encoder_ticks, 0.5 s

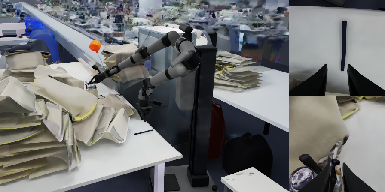R joints -53 31 -58 -27 86 -2 -5, 643 -461 121, 86 -19 -47, -25 -96 -8, 18. L joints -56 80 -78 -124 -44 -25 -55, 283 222 85, -1 0 -100, -35 94 0, 29. Camera 443 1799 812, -10 -93 -34, -99 10 0
1447,2400,1388,1744,3026,2023,1987,18,1415,2956,1155,637,1552,1767,1418,29

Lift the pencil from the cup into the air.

1448,2390,1403,1760,3012,2030,1980,19,1402,2961,1158,627,1567,1764,1403,30
